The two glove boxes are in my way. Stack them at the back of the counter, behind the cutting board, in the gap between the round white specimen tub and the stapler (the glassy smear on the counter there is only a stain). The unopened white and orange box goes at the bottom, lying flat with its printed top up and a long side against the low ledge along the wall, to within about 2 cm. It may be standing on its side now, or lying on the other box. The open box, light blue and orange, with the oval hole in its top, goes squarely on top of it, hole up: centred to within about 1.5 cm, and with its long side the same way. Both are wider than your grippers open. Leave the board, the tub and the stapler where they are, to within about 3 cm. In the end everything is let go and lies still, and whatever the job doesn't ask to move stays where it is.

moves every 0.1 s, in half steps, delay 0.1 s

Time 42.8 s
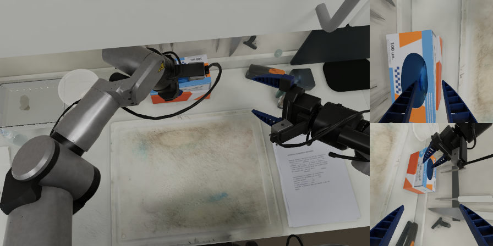C571 R546658328428544554484414549102e632590243 L496680347531591527513524404045e444612269

L481450468510502501500
L478448459514500502500
L472440445516500502500
L471430436520502502500
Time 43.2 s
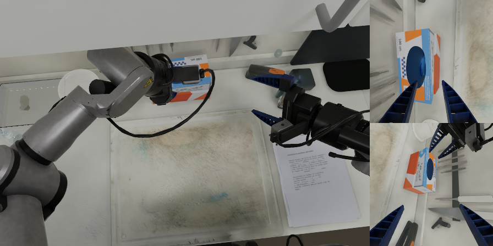C571 R546658328428544554484414549102e632590243 L491668338530589535514533407045e429610264

L470432438520502502500
L474438441518502502500
L486466466510502501500
L497490492e487486495
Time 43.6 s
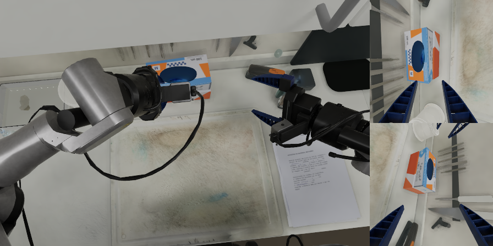C571 R546658328428544554484414549102e632590243 L486656328529584545512544411045e416608257

Le496490502
hold
hold
hold
